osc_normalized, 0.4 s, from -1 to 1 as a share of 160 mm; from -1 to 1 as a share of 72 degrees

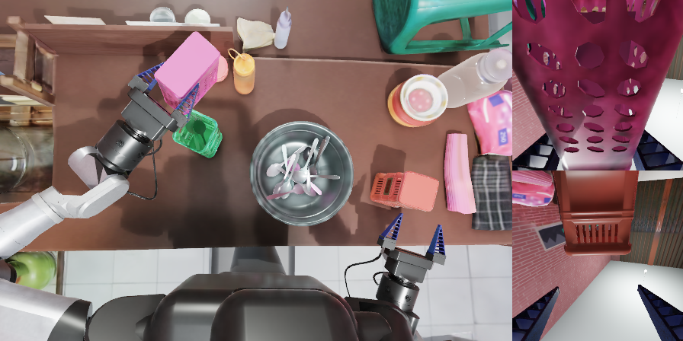R 178 -430 199, 96 -27 4, 27 96 0, 103. L 491 160 338, 77 -63 8, 61 77 19, 69. Camera 266 13 863, 6 -2 -100, 2 -100 2

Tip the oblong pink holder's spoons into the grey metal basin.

[0.000, 0.000, 0.000, 0.000, 0.000, 0.000, -1.00, 0.106, 0.447, -0.381, -0.019, 0.032, 0.103, 0.47]
